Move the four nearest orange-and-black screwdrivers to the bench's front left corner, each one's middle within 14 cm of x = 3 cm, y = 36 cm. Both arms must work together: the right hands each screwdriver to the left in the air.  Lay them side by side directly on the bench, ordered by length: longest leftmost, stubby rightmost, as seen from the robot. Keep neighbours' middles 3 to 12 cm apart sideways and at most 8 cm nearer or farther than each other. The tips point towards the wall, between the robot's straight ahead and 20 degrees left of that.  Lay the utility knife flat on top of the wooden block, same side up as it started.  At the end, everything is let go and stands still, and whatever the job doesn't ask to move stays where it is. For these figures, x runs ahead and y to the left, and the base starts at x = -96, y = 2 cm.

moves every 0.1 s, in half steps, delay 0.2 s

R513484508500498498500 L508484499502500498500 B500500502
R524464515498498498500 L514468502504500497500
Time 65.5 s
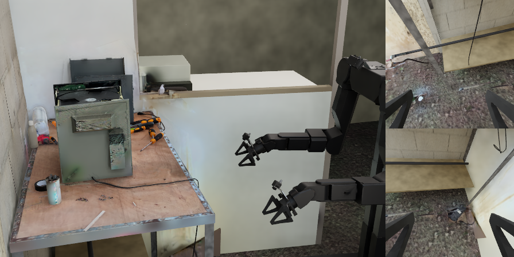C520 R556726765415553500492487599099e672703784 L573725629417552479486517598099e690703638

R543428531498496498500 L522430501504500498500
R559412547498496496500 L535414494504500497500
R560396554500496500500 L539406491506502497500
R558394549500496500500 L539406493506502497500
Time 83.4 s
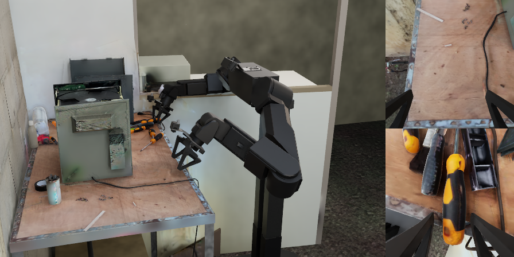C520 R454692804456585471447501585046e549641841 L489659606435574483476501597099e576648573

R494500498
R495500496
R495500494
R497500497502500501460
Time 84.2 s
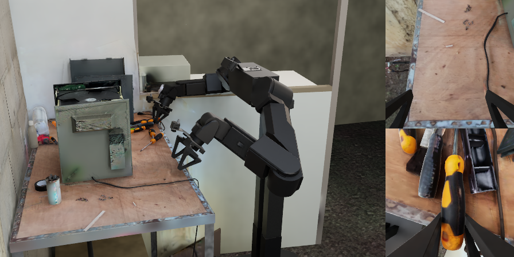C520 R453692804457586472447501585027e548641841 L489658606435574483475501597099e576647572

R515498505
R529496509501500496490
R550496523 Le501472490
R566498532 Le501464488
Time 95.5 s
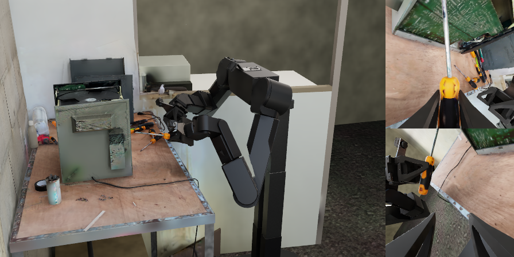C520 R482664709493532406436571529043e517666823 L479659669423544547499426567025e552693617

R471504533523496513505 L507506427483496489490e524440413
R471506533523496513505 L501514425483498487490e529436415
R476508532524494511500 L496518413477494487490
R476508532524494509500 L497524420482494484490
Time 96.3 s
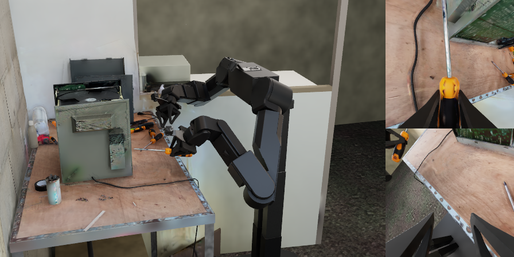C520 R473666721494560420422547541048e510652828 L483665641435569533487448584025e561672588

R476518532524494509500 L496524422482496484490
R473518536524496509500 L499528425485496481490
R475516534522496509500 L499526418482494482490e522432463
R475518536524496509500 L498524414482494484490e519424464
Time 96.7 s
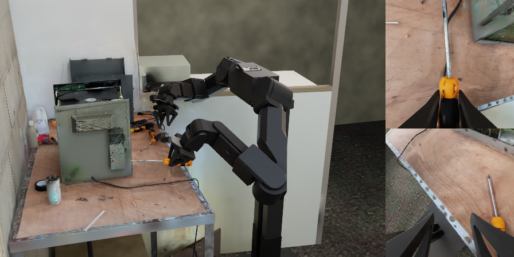C520 R470669726493571430416534543048e508648829 L482669625442579521482462591025e568659578

R475516536524496511500 L499522412478494483490
R475516534522496511500 L499526418482494482490
R477518537524496509500 L499524420482496484490
R478516533522496509500 L501524421481494486490e506452485
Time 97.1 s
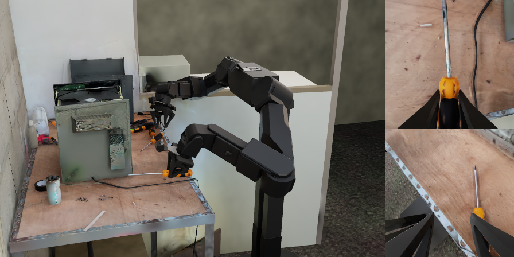C520 R467672731490580440413522543048e506645829 L482673612450586511477474594025e571648573

R479512527519496508500e490466505 L500518431485494487490e500454485
R484510526515498505500e491464508 L503512442487494488490
R484508526515500505500 L499514456490494491490
R487508521512500503500 L498510464492496493490
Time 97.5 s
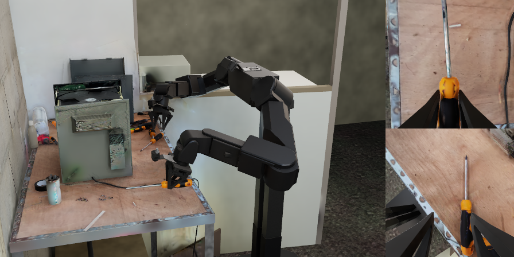C520 R463676736487587452409510541048e504642829 L483677598460592500475489596025e572639570

R492504514507500504500 L500508471495498494490e500476494
R489504516507500504500 L500504473495498496490e500472494
R492504514508500502500e494472505 L502500471492496498490
R491504516508502502500e494468507 L501506475494496498490
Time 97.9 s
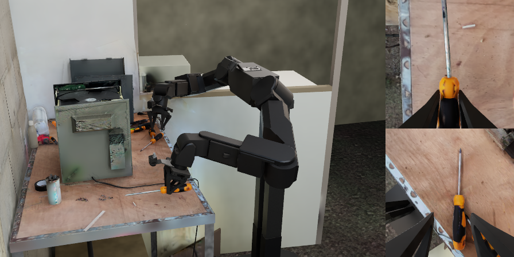C520 R462677738485589457409504540048e503639830 L482679593464593496474494596025e571637569

R490502520508500502500 L500504479495498496490
R491504516506500502500 L499504475495498496490
R492504514506502502500 L498502479e497478497
R492500512 L501502484e497480497
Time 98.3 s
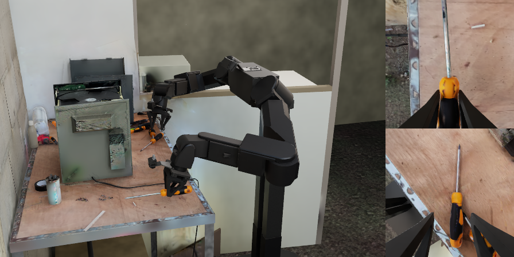C520 R461677740485590460408502539048e502637830 L482680590465594493474497596025e571634569

R495500509 L502498486
R495498509 L500500492
R495500509e499484504 L498500493
R495500509 L498500493
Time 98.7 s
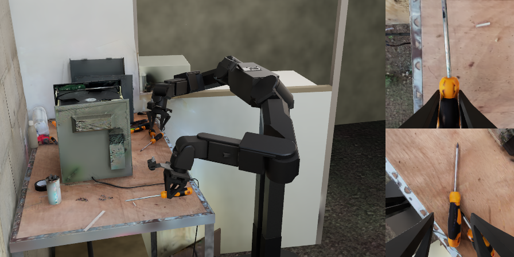C520 R461678740484591461408501539048e502636830 L483681588467594493474498597025e571632568

R497500510 L500500494
L499500496
hold
hold
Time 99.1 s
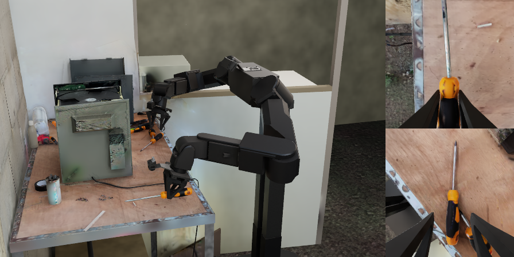C520 R460678741484591462408500539048e502635830 L483681588467594492473499596025e571632568

hold
hold
hold
hold
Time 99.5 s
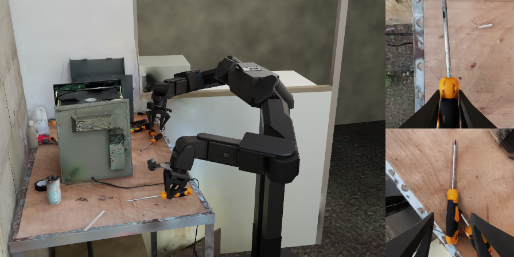C520 R460678741484591463408500540048e502635830 L483681588467594492473499596025e571632568

hold
R493526494 L500526500499498498490
R488554490 L500550500
R492570483 L505562504
R502572471500500494500 L507562512502502494490
R504554472 L503544511
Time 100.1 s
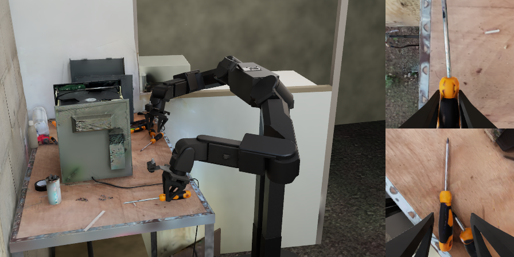C520 R457682741481591463409497541048e501636830 L482683585465593489470500596025e571632568

R504542478 L503534509
R505526489499498496485 L503524509
R509516492499498496485 L505518512
R509510492499498498492 L503514511
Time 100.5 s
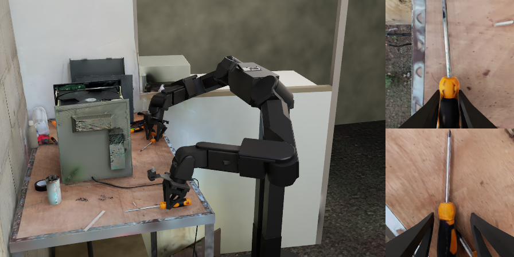C520 R456691738482591463409498541044e499642826 L482689585466593489470501596025e571635569

R509508492 L503512509
R509508492 L503512511
R511510493 L503514509
R508508494499498498468 L503510509502502499516
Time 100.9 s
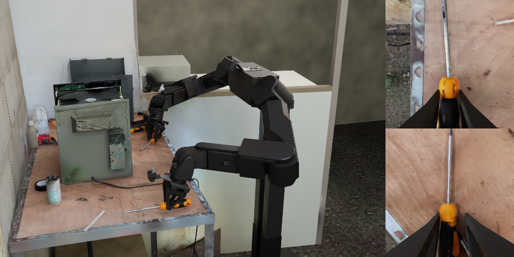C520 R456691738482591463409499541032e499642826 L482690585466593489471501596025e571635569

R506504495501500498468 L503506505502502499516
R501500498500500500479 L499502502500500500514
R501500496500500500479 L500500500
R501500498500500500479
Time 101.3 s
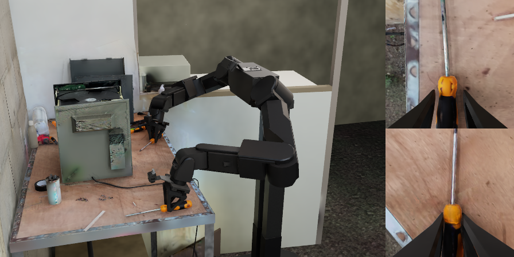C520 R457692737483591463409500541022e499643826 L483691586467594490472501596038e571636569

hold
hold
R501488498 L499488502
R501478498 L499474502
R499452498 L498448508501500502500
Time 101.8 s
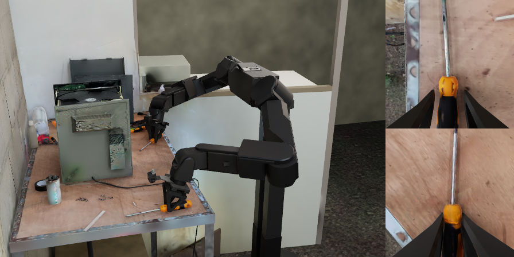C520 R457692737483591463409500541022e499643826 L482691586467594490471500596039e570636569

R499428496496500501490 L494418513502502507500
R495424482487502502490 L494422540510504515500
R493434475484504499490 L499436554512500522500
R499452477484504497490e492482500 L507456552511500518500
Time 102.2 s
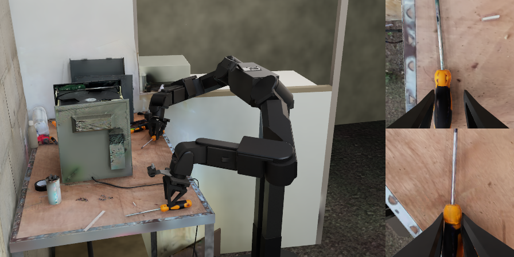C520 R459687736487592462409504541022e498642826 L483685590467594494472497596039e570634569

R498454470482506497490e490486497 L514472565514504515500
R505460468481504492490 L512474566515502519500
R508466465479504492490 L511470576517504520500
R504474474486502498490 L511480549509504511500
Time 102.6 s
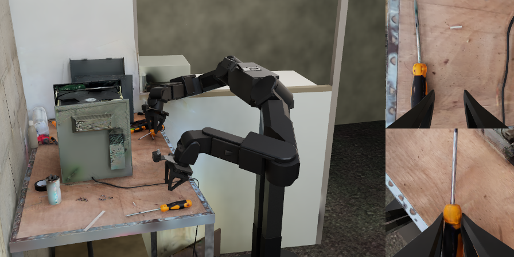C520 R458679731489587452411513544022e497641825 L483677601455589502471483594039e572635569

R503468476486502498490 L505480554511504514505
R505464470481506494490 L504478564516500517505
R506460460477506493490 L510474584520506518500
R509462461478504491490 L510470586519506520500
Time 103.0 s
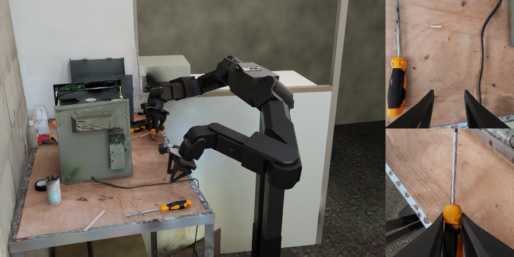C520 R460676725493582444414524545022e496643823 L484673610446584509472472592042e573639570

R507462462478504491490 L510470580517504520500
R508464465478504491490 L510472584519504520500
R506476479487502496490 L509480555511504512500
R508478479487504496490 L513484556511506512500
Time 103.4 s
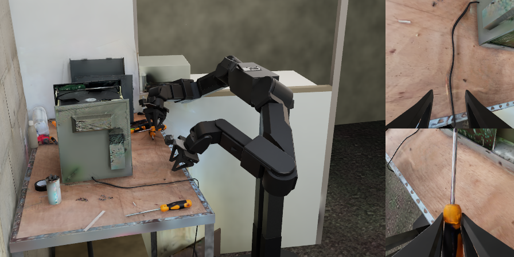C520 R461670717496573432418537544022e494647820 L484668625436574519478458588043e572647573

R507472471481506492490 L509480561516502517500
R513468464478504491490 L512480581520504518500
R511472462476504491490 L514486587522504519500
R510478465478506491490 L513488581519504520500e487580552
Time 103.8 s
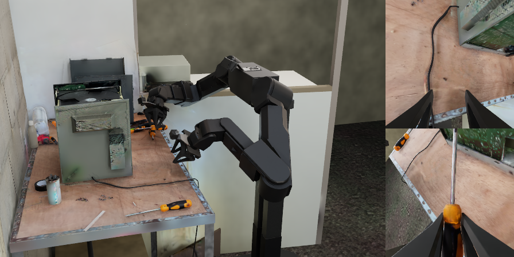C520 R461667712497567426422545543022e494650818 L485666634429566525482449584043e570655576

R510480465478506489490 L514496579520504518500
R512478466478504489490 L514494579522504519505
R510478465478504491490 L515494575520502518505
R510478465478504491490 L515496575518502516500
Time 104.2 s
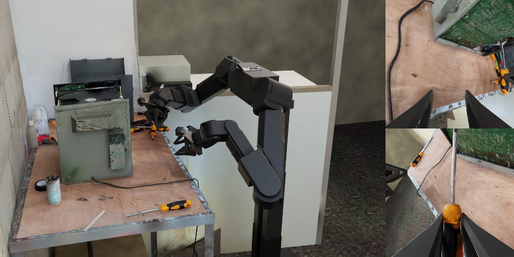C520 R463664703498553415428558538022e493657814 L486664651421550535492435575044e566672587

R510480465478506489490 L515496582520504516500
R510478467476506489490 L514496579520504518500
R510478467478506489490 L515502575518504516500
R509482471482506490490 L514502567517502513500e525552572
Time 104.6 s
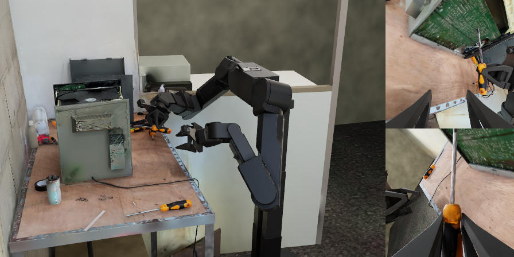C520 R465662695498540408435569531022e494665808 L487662666414533540502425566047e566684600

R509480476481504492490 L511504555514500510500e526546566
R508482481485502494490e513530479 L508510550513502506500
R504484487489502495490 L502510536509502505500
R501484490488504497490 L499512525506498502500
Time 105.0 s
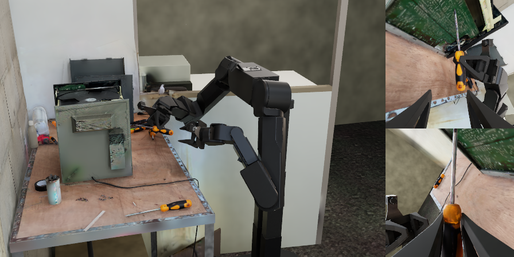C520 R466660689497529404441577525022e495671803 L490660679412517544513418557047e570694612

R499488498492504500490 L501510519504498501500
R501492498494502498490 L501508517504500501500
R499488498494502498490 L500510513504500501500e520512525
R497488497494502498490 L500508515e521514527
